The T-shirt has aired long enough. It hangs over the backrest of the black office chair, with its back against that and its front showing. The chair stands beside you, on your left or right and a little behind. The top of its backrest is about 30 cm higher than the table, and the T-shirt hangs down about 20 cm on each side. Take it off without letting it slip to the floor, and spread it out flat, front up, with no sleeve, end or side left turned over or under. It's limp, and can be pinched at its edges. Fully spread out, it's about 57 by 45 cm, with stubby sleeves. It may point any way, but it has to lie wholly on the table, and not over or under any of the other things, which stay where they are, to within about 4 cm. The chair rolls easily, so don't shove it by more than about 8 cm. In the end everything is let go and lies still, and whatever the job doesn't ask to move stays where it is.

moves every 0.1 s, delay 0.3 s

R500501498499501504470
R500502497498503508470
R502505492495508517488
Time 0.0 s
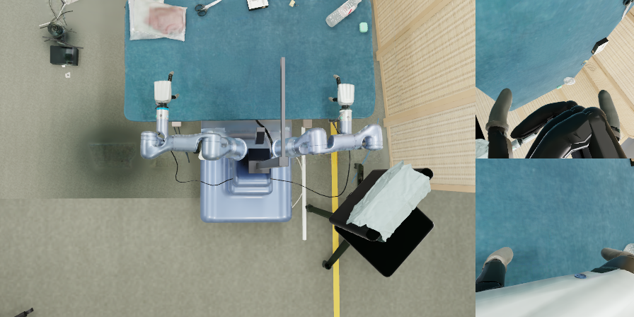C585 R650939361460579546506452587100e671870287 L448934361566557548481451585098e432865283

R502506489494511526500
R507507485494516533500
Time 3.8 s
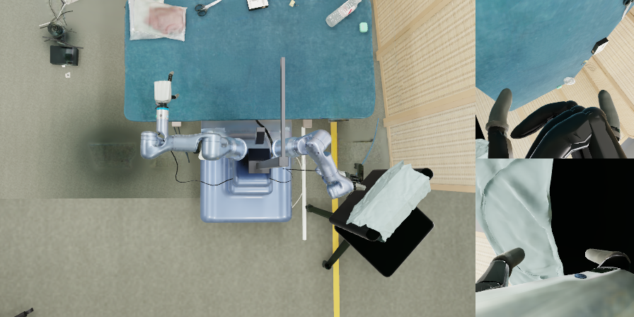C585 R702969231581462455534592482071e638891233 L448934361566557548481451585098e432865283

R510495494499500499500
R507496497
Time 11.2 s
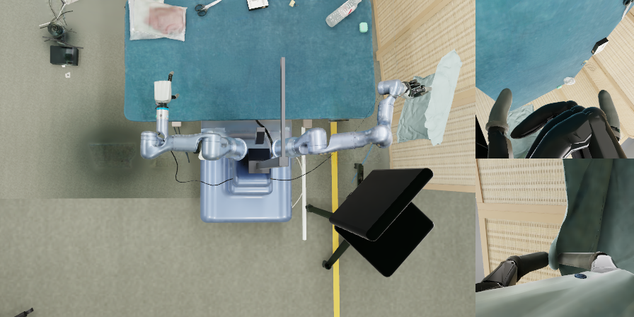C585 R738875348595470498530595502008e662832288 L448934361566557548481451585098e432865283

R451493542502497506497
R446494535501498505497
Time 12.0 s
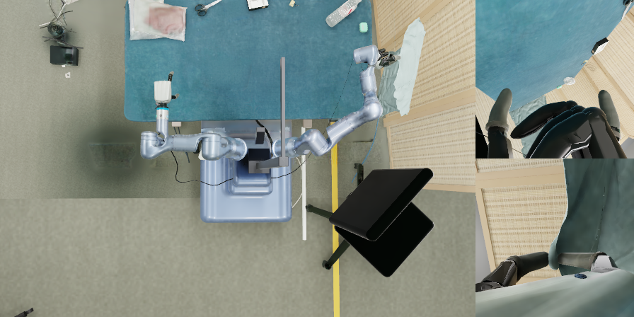C585 R697870379599486502514599507008e653835316 L448934361566557548481451585098e432865283

R437501516502498507497
R437503512502498507497
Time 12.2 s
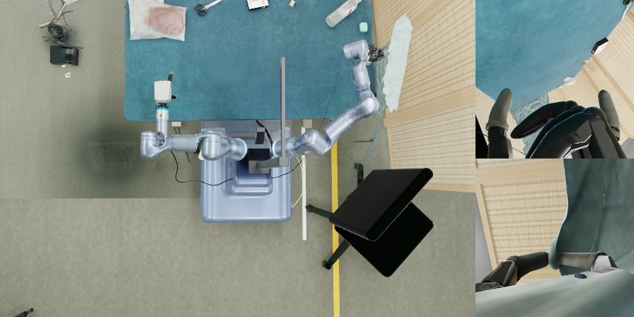C585 R685870383599490503510599508008e648835322 L448934361566557548481451585098e432865283

R435505510502498508497
R436507508501498509497
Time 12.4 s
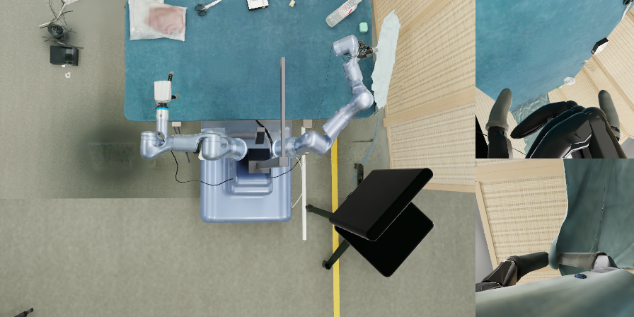C585 R672870386600494503506599509008e642836328 L448934361566557548481451585098e432865283

R436509507501498509497
R438513506502498509497e471496510
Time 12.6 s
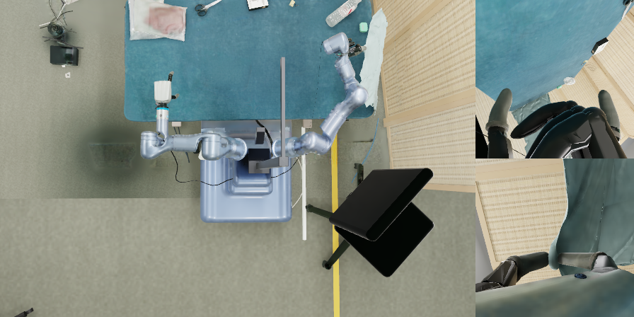C585 R659870388600499504500599510008e636836332 L448934361566557548481451585098e432865283

R439516505502498510497e474496507
R441519505502498511497
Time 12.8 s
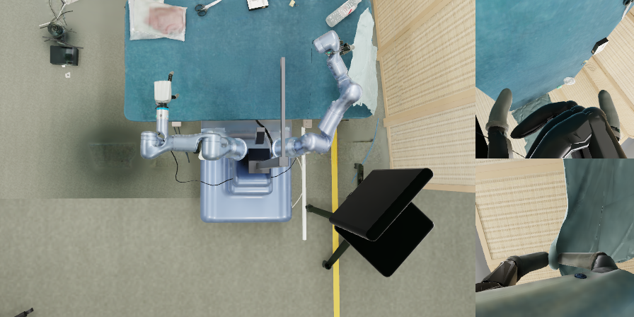C585 R646872389600506504494599511008e630836335 L448934361566557548481451585098e432865283

R441523506502498511497
R443527506502497511497
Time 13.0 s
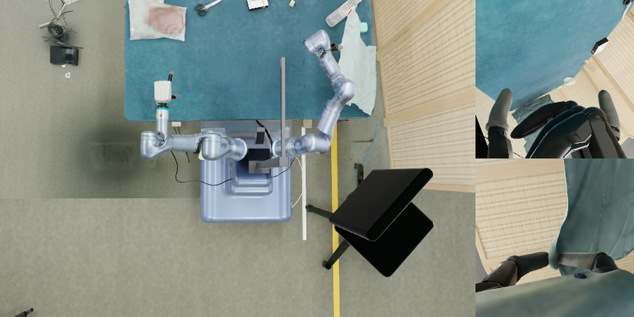C585 R634875389599512505487598512008e624836337 L448934361566557548481451585098e432865283

R445530505502497511497
R446532504502498512497
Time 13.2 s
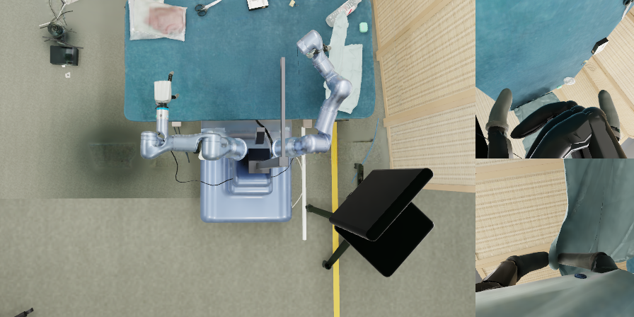C585 R622879390598520505480597514008e619836339 L448934361566557548481451585098e432865283

R446533504501497512497
R447533504501497512497
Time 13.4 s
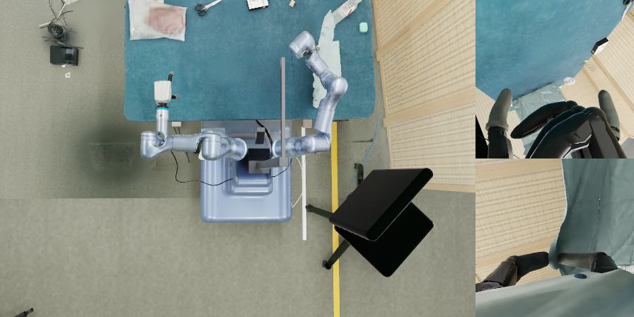C585 R611884391596527506472595515008e615839340 L448934361566557548481451585098e432865283

R448535504502498512497
R450536504502498512497
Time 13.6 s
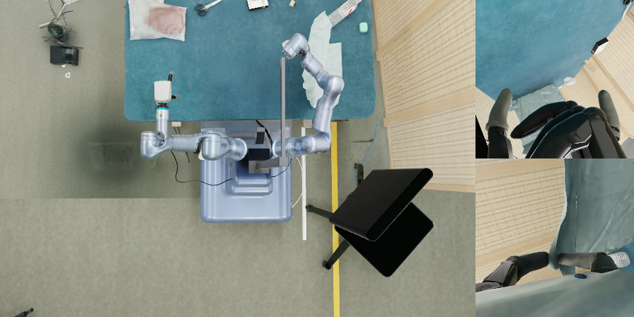C585 R598893391593536508463591516008e612842342 L448934361566557548481451585098e432865283

R451537504502498511497
R454538504502498511498
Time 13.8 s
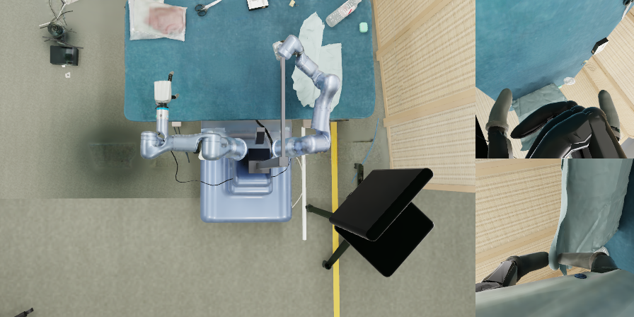C585 R588900392589544509455588516008e609846344 L448934361566557548481451585098e432865283

R454539503502497512498
R456540503501498512498
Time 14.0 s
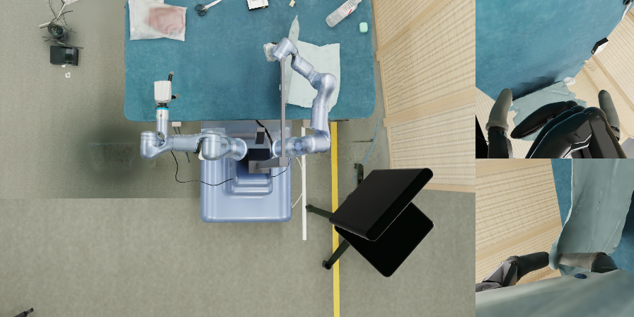C585 R580905392586549510450585517008e608849344 L448934361566557548481451585098e432865283

R456540503501498511498
R459541503501499511498
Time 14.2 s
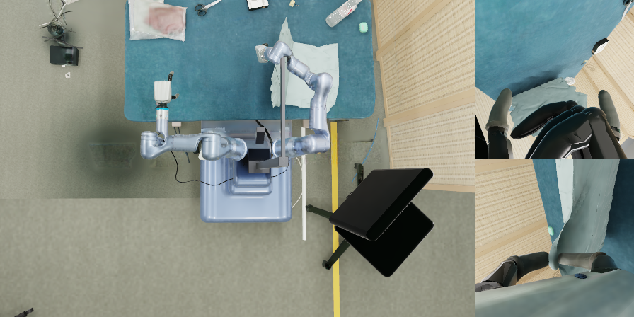C585 R569915393581557513441579517008e605855345 L448934361566557548481451585098e432865283

R461541502502499512498
R464541502502499513498e498536498
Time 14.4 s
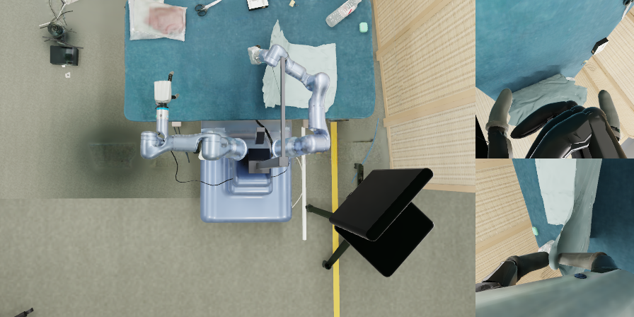C585 R560923393576563514435574517008e603860346 L448934361566557548481451585098e432865283

R465541502501498513498e498537496
R468541502501498512498
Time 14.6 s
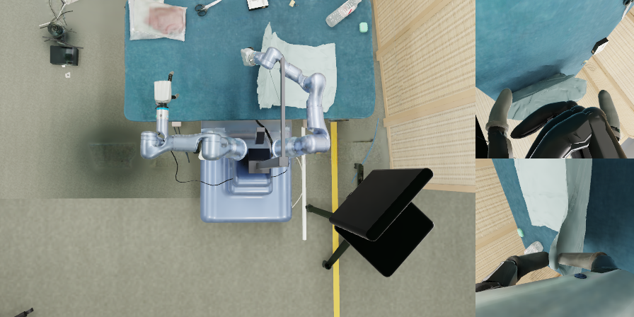C585 R554929394572568515431570517008e602865346 L448934361566557548481451585098e432865283

R470541501501498512498
R474541501501498512498
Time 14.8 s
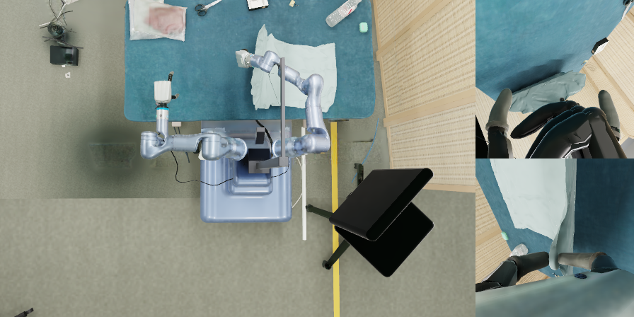C585 R547938394566573516425564517008e602872345 L448934361566557548481451585098e432865283

R478540501501499511498
R482538501500500509498
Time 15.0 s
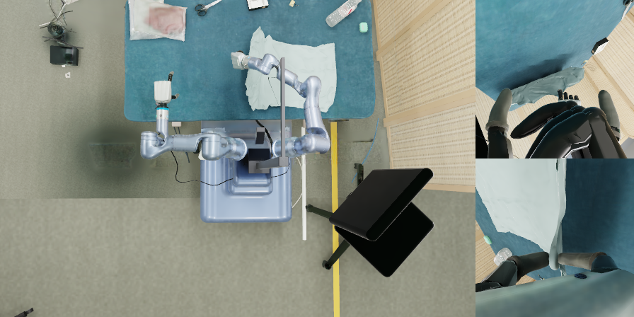C585 R541946394559578518420557516008e602879344 L448934361566557548481451585098e432865283

R483538500500499508498
R487535499500500507498
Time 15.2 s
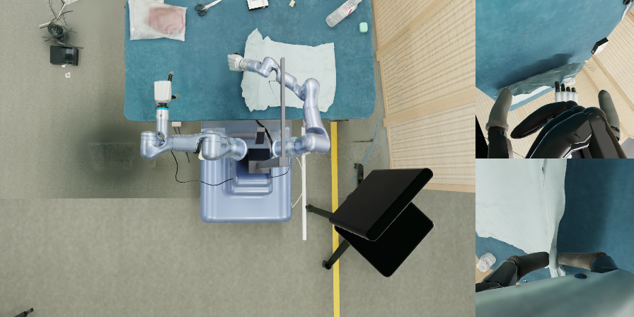C585 R536955394553583519415551515007e602885342 L448934361566557548481451585098e432865283

R489532498500500506498
R492525499500500504498
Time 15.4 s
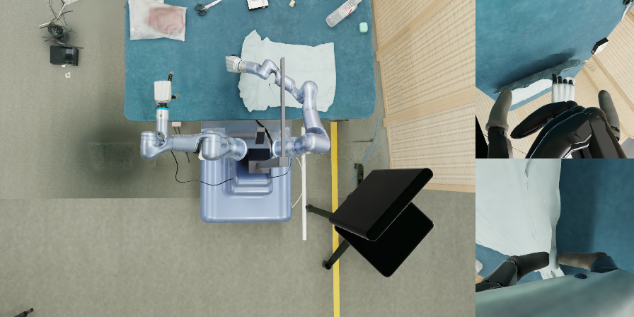C585 R533962395548585520413546515007e601890340 L448934361566557548481451585098e432865283

R494520498499501503498
R495511499
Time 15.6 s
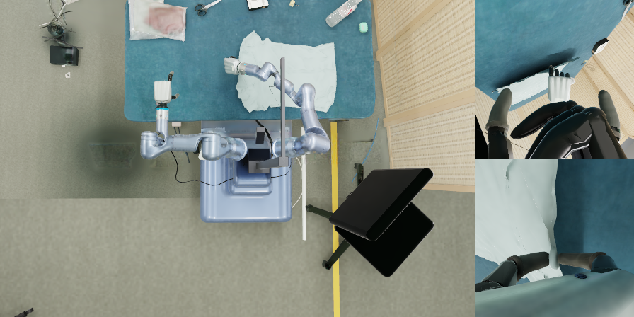C585 R531970395545587521411543514007e599894338 L448934361566557548481451585098e432865283

R495507499
R495502500
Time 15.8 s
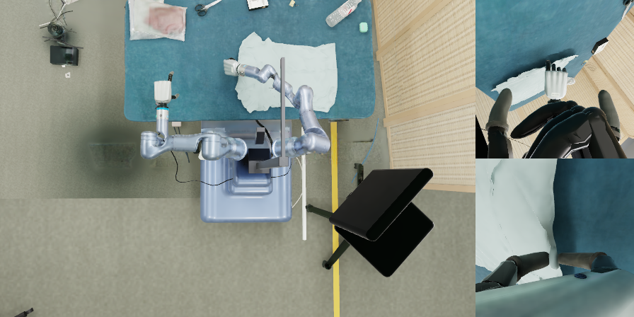C585 R530975395544588521410541514007e598897336 L448934361566557548481451585098e432865283

R496499500e501496503
R497498500e502495503
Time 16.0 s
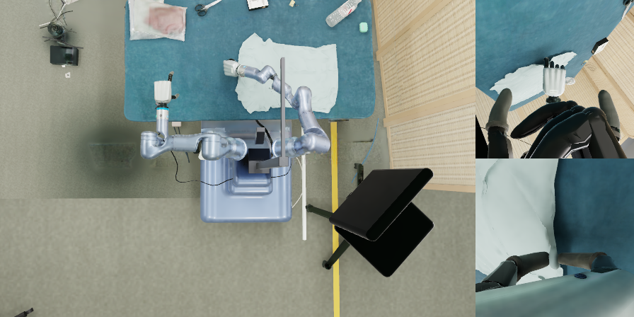C585 R530977395543588520410541514007e597898336 L448934361566557548481451585098e432865283

R499498501
R498498501
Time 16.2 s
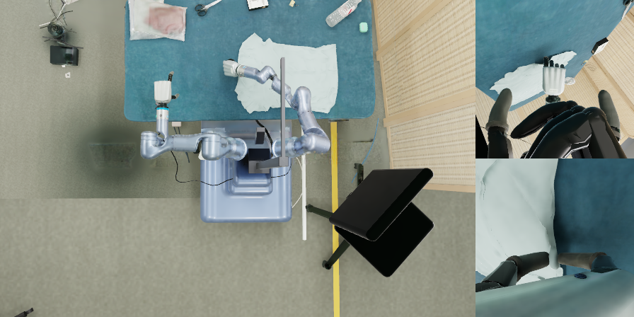C585 R529978394543588520410541514007e596897336 L448934361566557548481451585098e432865283

R498498501
hold
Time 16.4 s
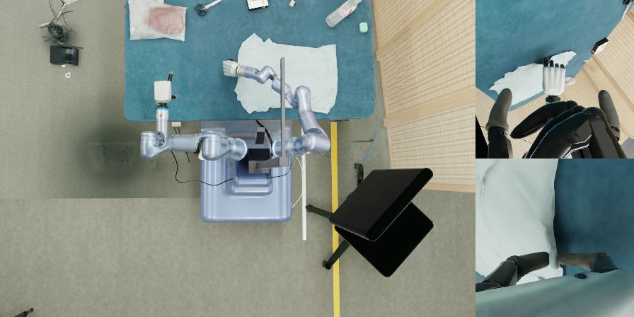C585 R529978394543588520410541514007e596897336 L448934361566557548481451585098e432865283

hold
hold
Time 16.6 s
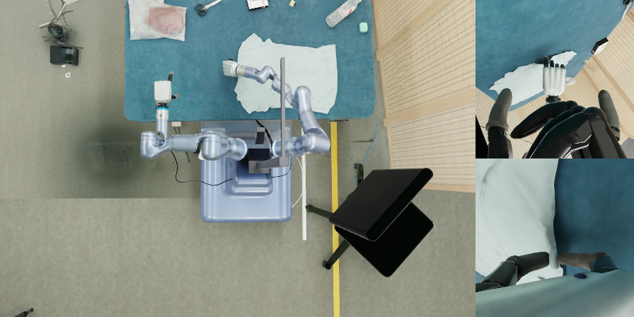C585 R529978394543588520410540514007e596897336 L448934361566557548481451585098e432865283

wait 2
R500500500500500501540
R500500500500500501540
R501501501500500500533
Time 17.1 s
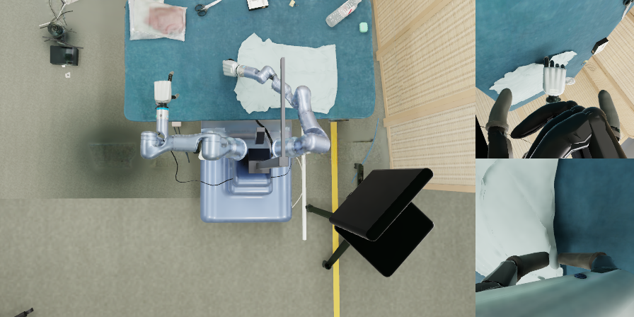C585 R528977394542588520410540515007e596897336 L448934361566557548481451585098e432865283

R501500501500500500514
R500500500500500500508
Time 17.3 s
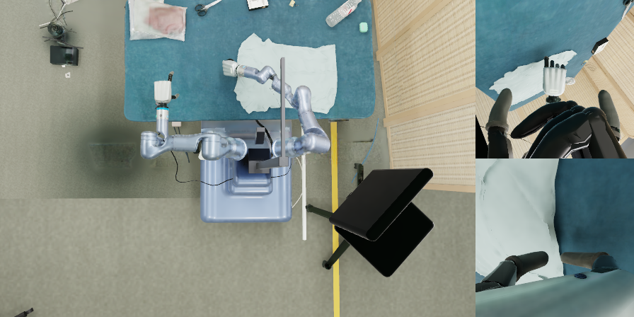C585 R528977394542589520409539515023e597897336 L448934361566557548481451585098e432865283

R500500499500500500505
hold
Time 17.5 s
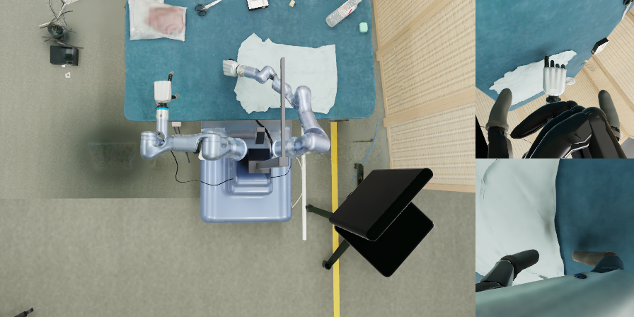C585 R528977395542589520409539515040e597897336 L448934361566557548481451585098e432865283

hold
hold
